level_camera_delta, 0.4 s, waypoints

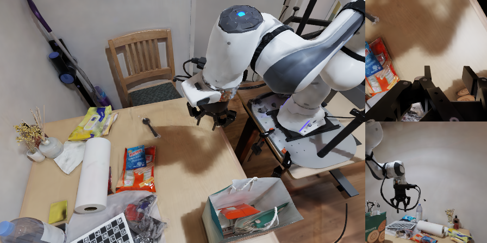R 76 476 380, -6 99 13, 94 10 -34, 46. Camera 788, 0 77 64, 100 0 0

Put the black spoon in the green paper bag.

R412603604528453507499
